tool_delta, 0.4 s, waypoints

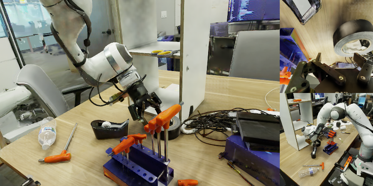R 29 395 583, 44 81 -39, 66 0 75, 83. Camera 473, -3 41 91, 100 8 0

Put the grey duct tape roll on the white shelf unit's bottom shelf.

R515510547497502494500
